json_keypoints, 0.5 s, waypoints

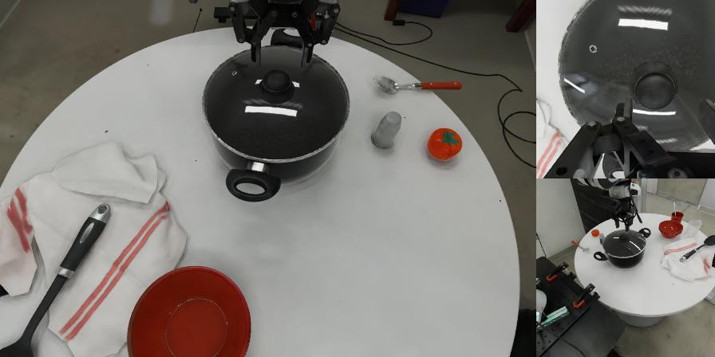R 528 -20 195, -2 -1 -100, 4 100 -1, 62. Camera 912 -44 560, -46 1 -89, 2 100 0
{"arm": {"points": [529.6, -18.7, 315.0, 525.9, -61.0, 195.5, 529.4, 20.9, 194.5]}}

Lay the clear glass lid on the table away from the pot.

{"arm": {"points": [533.4, -25.8, 271.0, 532.2, -66.6, 150.9, 533.5, 15.2, 151.0]}}
